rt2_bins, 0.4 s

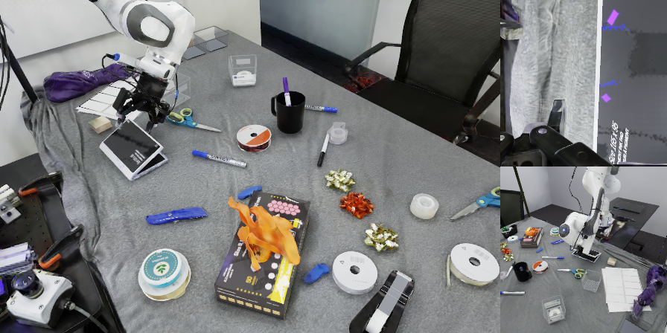R 419 110 77, -65 -6 -76, 75 8 -65, 85. Camera 267 -714 624, 40 62 -68, 81 -58 -6

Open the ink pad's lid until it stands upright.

0 86 123 156 128 128 128 6
